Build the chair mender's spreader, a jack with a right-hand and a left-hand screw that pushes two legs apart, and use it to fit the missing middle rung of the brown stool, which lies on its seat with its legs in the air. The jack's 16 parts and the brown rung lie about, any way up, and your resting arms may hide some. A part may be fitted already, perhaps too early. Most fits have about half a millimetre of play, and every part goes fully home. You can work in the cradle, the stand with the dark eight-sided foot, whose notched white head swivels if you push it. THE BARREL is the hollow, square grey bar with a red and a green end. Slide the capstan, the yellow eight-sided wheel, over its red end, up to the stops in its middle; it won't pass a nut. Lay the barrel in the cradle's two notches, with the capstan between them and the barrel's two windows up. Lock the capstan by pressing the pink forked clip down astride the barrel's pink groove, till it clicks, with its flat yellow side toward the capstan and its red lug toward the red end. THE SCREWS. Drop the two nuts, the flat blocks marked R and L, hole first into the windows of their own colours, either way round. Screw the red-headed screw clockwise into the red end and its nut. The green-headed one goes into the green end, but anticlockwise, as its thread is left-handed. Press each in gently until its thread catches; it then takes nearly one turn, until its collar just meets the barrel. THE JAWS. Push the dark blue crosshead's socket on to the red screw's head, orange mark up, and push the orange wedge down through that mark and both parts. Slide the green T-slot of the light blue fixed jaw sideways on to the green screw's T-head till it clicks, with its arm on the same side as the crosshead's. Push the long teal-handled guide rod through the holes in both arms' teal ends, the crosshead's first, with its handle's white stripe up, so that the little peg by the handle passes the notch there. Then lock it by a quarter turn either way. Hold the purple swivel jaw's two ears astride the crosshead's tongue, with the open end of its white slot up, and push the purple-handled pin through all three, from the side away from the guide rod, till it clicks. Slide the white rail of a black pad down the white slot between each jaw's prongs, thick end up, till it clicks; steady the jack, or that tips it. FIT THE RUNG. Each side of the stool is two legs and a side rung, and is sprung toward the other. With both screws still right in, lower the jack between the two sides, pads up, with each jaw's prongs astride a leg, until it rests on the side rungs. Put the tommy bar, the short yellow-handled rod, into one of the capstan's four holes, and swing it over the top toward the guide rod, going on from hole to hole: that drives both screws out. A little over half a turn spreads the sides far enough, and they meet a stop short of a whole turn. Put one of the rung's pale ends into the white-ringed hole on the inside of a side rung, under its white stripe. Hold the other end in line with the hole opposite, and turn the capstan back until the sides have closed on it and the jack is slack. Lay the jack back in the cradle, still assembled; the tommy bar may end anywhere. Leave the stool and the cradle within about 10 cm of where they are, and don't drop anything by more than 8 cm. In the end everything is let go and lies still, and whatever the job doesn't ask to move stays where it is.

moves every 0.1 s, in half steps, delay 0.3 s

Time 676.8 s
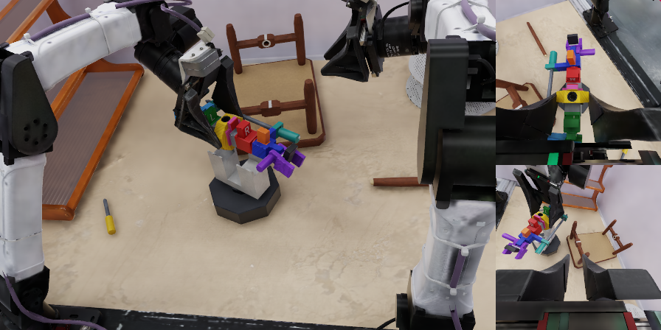C547 R513612411408520534529476593026 L474631394569549446439499421060

L500494567506444499490
L507502574506442499490
L513506576506442501490
L515506576508440501490
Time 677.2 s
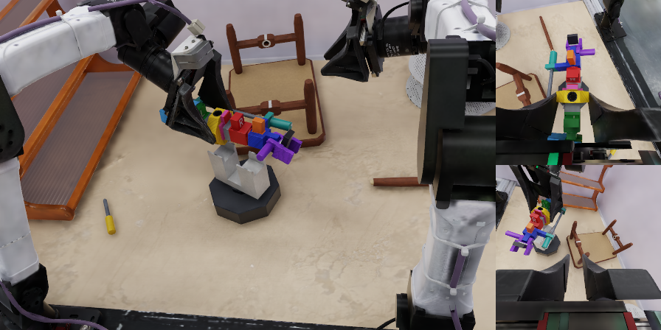C547 R513612411408520534529476593026 L471627396577550460455498411060

L514500580510438500490
L514496580513438498490
L513492582513438498490
L515490586515438497490
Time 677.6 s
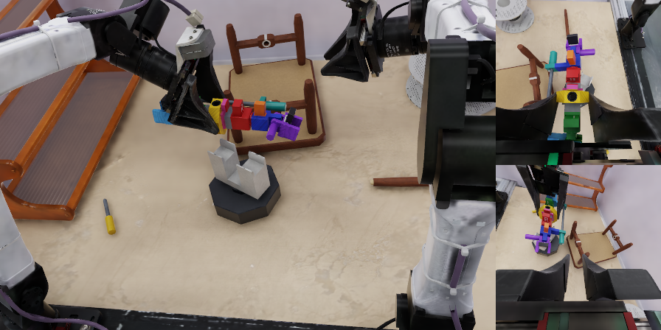C547 R513612411408520534529476593026 L470627402583553481480497402060

L517490584515438497490
L515490584517436497490
L515488584517436497490
L512484588519434497490
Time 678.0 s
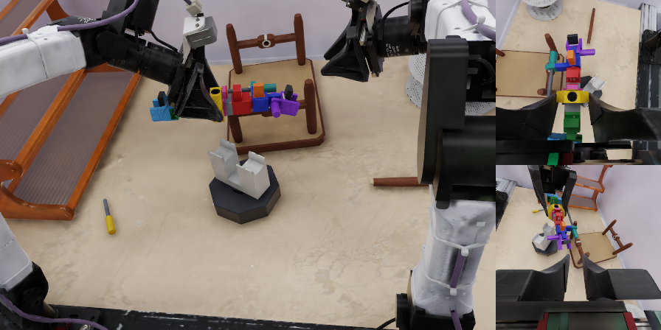C547 R513612411408520534529476593026 L470626410583556504507498400060

L510480591521434498490
L509478593523432498490
L511476598523432496490
L512470602525432495490
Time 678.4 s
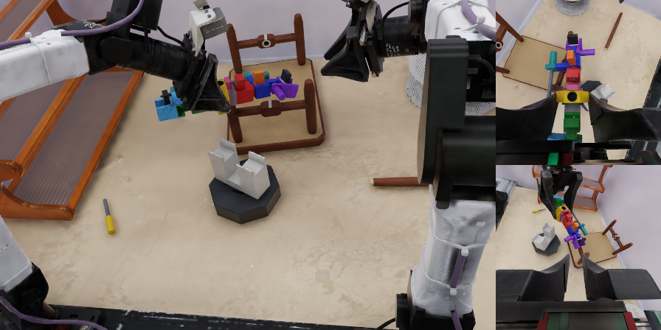C547 R513612411408520534529476593026 L470627416577559526532499405060

L514468610525432495490
L517470615525430495490
L516478615525430495490
L510486610523428496490
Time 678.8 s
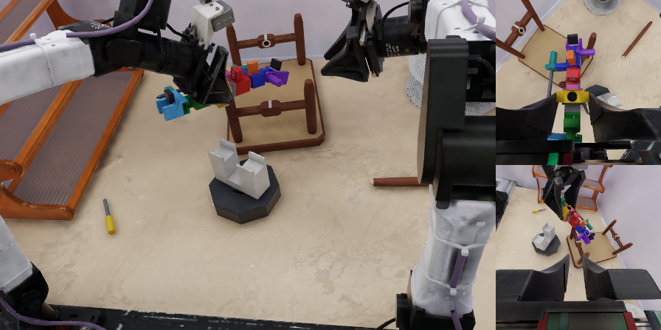C547 R513612411408520534529476593026 L470626422564562546555504417060

L507490607523428496490
L502488608523428498490
L499492608522428500490
L493498604520428500490
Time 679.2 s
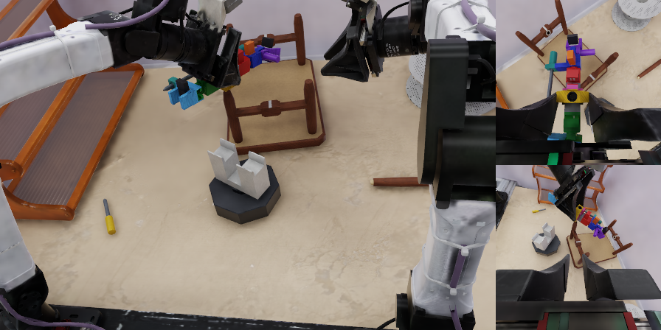C547 R513612411408520534529476593026 L471624432549560563575508434060

L485506605520428502490
L478512598518432503490
L477514583516440503490
L474516573516448503490
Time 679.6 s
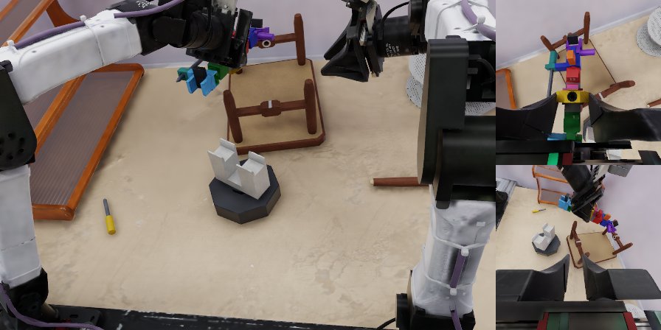C547 R513612411408520534529476593026 L473623443529557577590512457060

L474516564515456505490
L477514561515462505490
L482514556515466505490
L480514551516468503490
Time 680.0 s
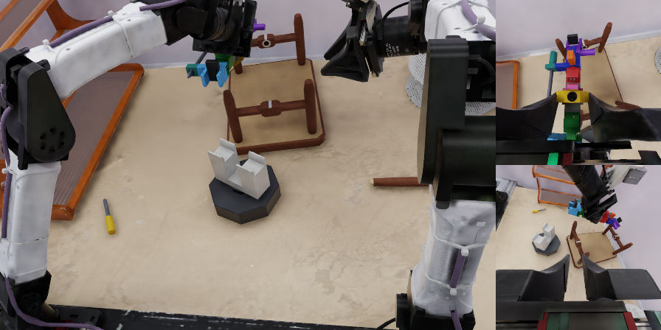C547 R513612411408520534529476593026 L472624452512556582596513476060

L478514551515470505490
L476514551515470505490
L478512555515470505490
L476512551515472505490
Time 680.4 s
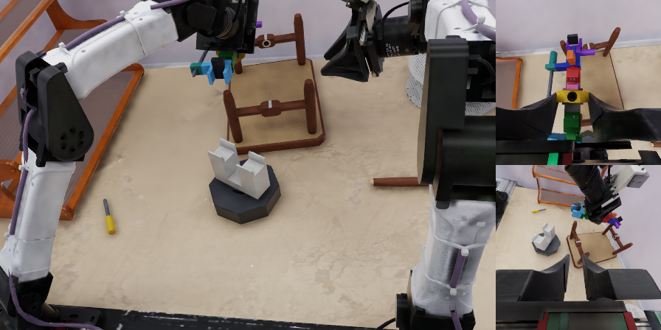C547 R513612411408520534529476593026 L472626455506556583598514484060

L476512542515474505490
L477514536513478504490
L480510533515480505490
L482510533515480505490
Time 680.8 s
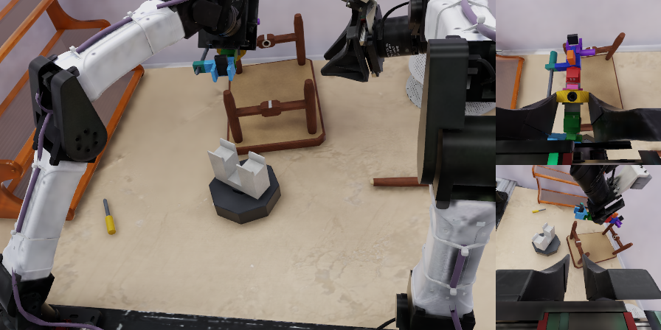C547 R513612411408520534529476593026 L472626458502555583598514489060

L481510535515482505490
L484508534515482505490
L489504528514486503490
L489496524512488500490
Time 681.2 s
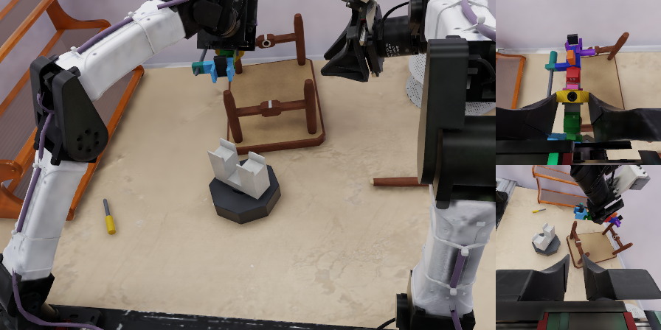C547 R513612411408520534529476593026 L471627458499555583598515491060

L487492524512488500490
L487492524511490498490
L487492524511490498490
L487490524509492498490
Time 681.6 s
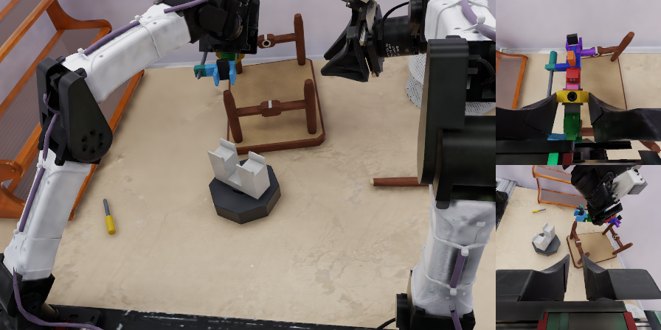C547 R513612411408520534529476593026 L471628459496554584598517494060

L487490524509492498490
L493490515511494498490
L497488506511498498490
L500488498511500498490
L499482492511504498490
L496466497509504496490
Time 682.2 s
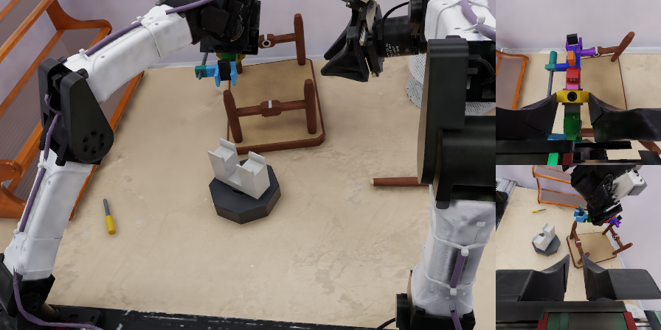C547 R513612411408520534529476593026 L471629459495553585598518494060

L496458497507504495490
L489458502507500497490
L485458505507498495490
L480458511509496496490
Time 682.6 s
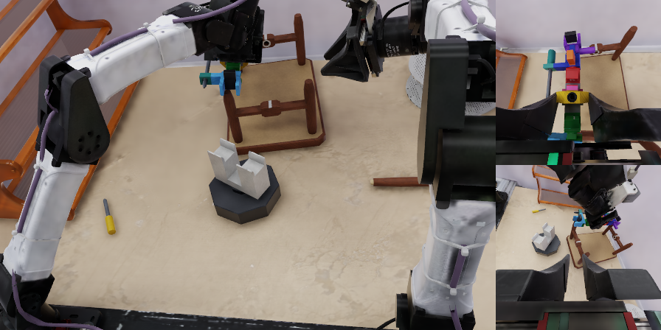C547 R513612411408520534529476593026 L472632458494551586598519495060

L478458510509496496490
L473460515509494496490
L468460519511490496490
L466460520511490494490
L468460521511490496490
L468460521511490496490
L468460521511490496490
L468460519511490496490
L468460521511490496490
L468460521511490496490
L468460521511490496490
L468460519511490496490
L470452517511490496490
L473446513511492496490
L474440511511492496490
L474432511511492494490
L474426509511492494490
L474424507509492494490
L474430507509492496490
L476438508509492496490
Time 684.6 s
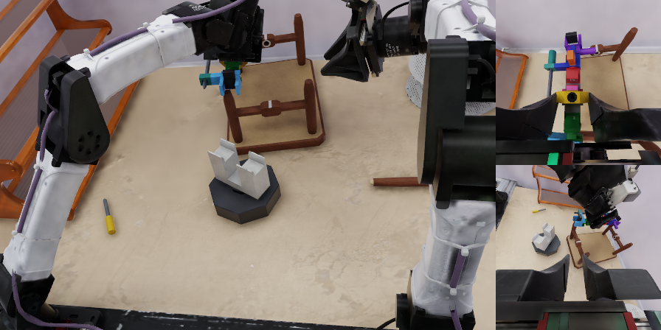C547 R513612411408520534529476593026 L472632458494551586598519496060

L482456501504494499490
L492472490
L501476486
L504482487
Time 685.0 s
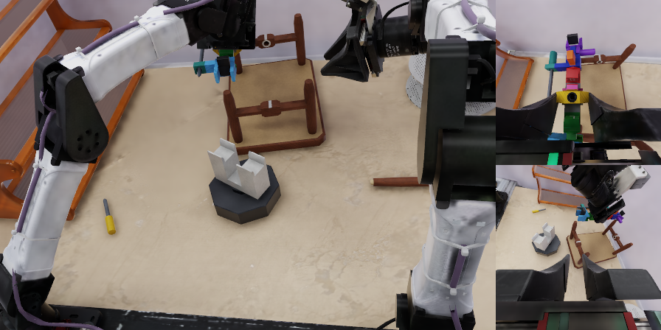C547 R513612411408520534529476593026 L469625461491547588599517500060

L503484486
L501484492
L503486494
L503486494
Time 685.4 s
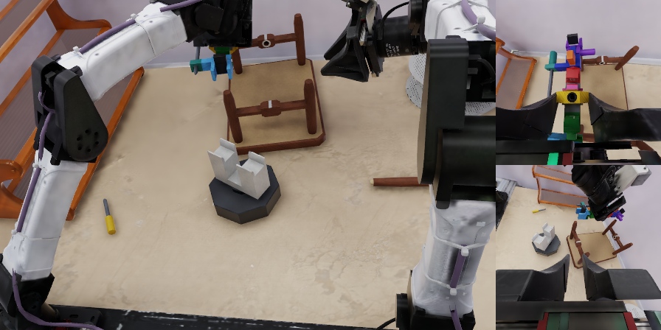C547 R513612411408520534529476593026 L467624461490548587598518501060

L505486497
L505488497
L502490498
L500490500
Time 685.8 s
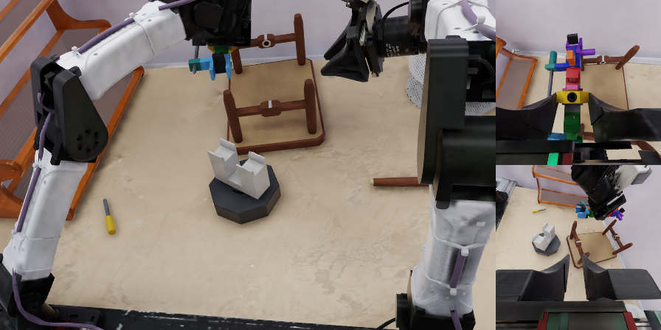C547 R513612411408520534529476593026 L467624461490548587598518501060

L498492500
L498492500
L498492500
L498492500
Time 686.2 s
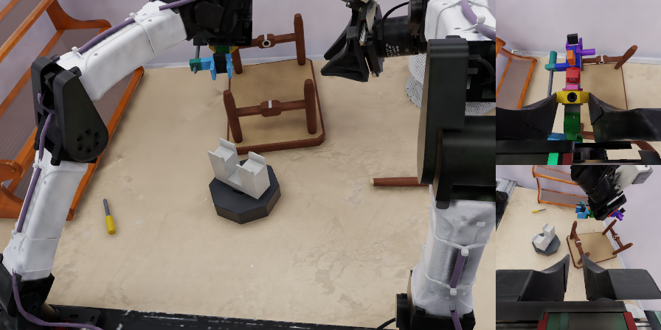C547 R513612411408520534529476593026 L468623460490548587598518501060

L498492500
L498494500
L498494500
L500494500
L500494500
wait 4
L502512502
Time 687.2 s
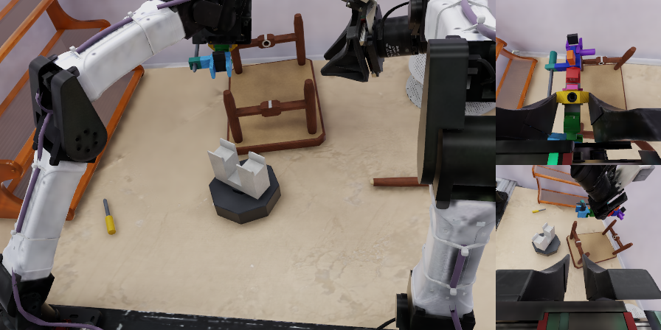C547 R513612411408520534529476593026 L468622460491548587599517501060

L502522502
L502530502
L502534502
L504528503
L505522505
L505518505
L504518503
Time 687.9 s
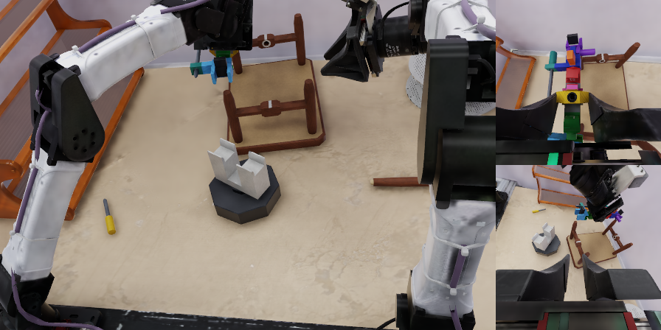C547 R513612411408520534529476593026 L468626460490548587598518501060

L502516502
L502512500
L502506502
hold
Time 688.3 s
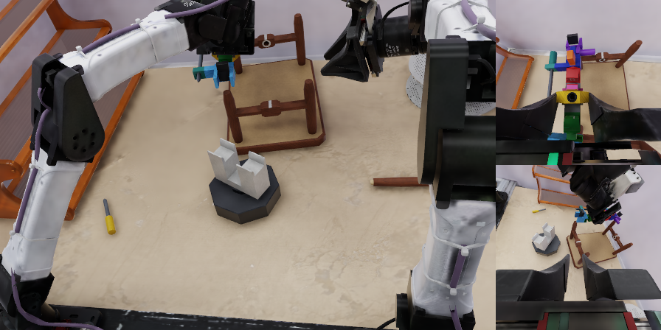C547 R513612411408520534529476593026 L468629460491548587598517501060

L500504500
L500504500
L500506500
L500504500
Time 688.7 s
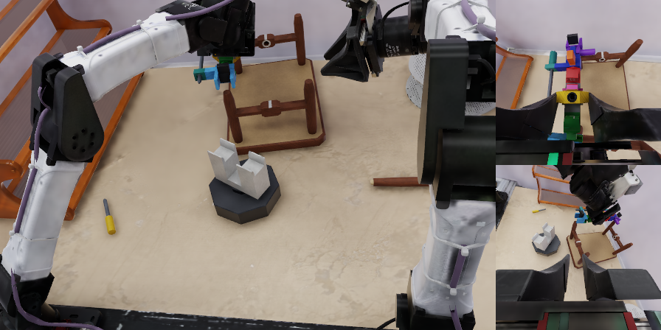C547 R513612411408520534529476593026 L468629461491548587599517501060

hold
L500504500
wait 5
L498508500
L498514500
L498520500
L498516500
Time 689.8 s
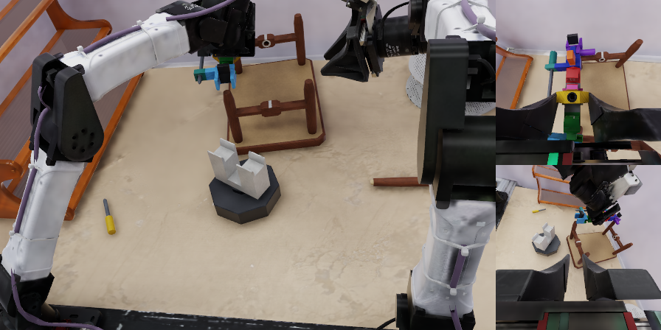C547 R513612411408520534529476593026 L468630461491547588599517501060

L500504502
L500498502
L501496504505498497490
L499496504505498497490
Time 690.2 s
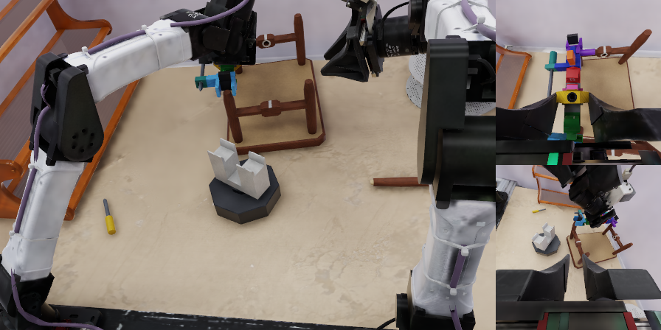C547 R513612411408520534529476593026 L468635460490549587598519501060

L500500502
L498506502
L500504502
L500502502
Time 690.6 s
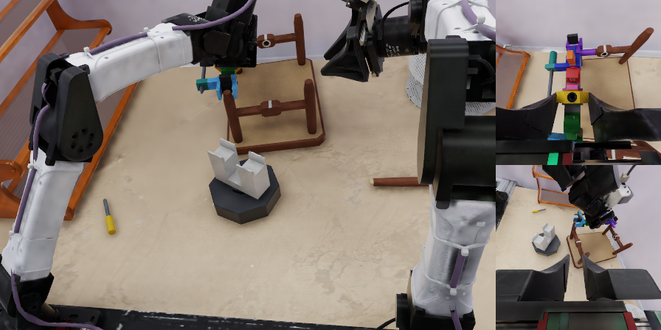C547 R513612411408520534529476593026 L468636460490548587598518501060

L500500502
L500502502
L500506502
L500504502
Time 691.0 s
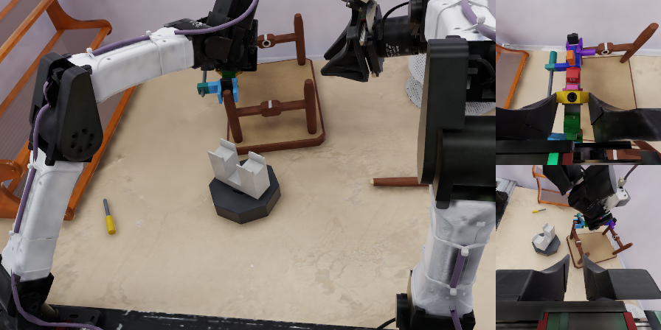C547 R513612411408520534529476593026 L468638460490548587598518501060

L500504502
L500508502
L500506502
L500504502
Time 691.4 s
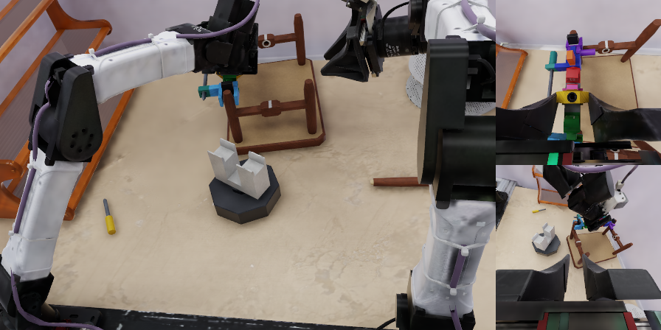C547 R513612411408520534529476593026 L468641460490548587598518501060

L500508502
L500510502
L500506502
L497508504
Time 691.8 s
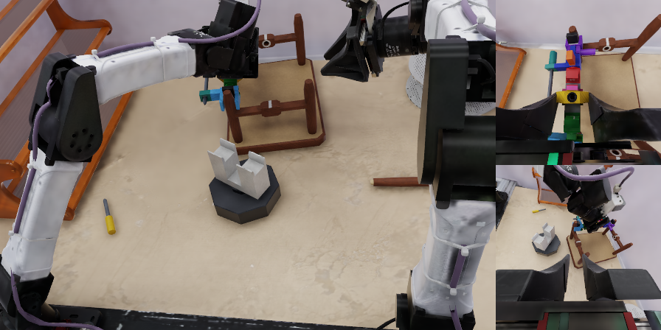C547 R513612411408520534529476593026 L468643460490548587598518501060

L493510505
L493512505
L493510503
L498512502
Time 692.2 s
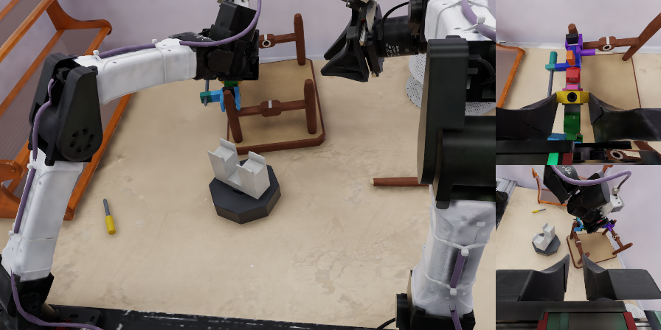C547 R513612411408520534529476593026 L468644460490547588598517502060

L498512502
L498512502
L496512501
L498512500
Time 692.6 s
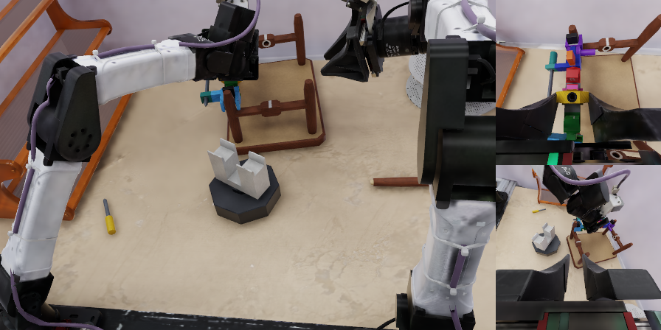C547 R513612411408520534529476593026 L468643460491546588599516502060

L498512500
L498512500
L498512500
L498510500
L498510500
L498510500
L500508500
L500508500
L500508500
L500508500
L500508500
L500508500
L500508500
L500508500
L500506500
L500508500
L500506500
L500506500
L500506500
L498504502
L495502505502500500490
L495502505
L495502505
L495502505502500500518
L495502505502500500518
L497502504502500500516
L496506499
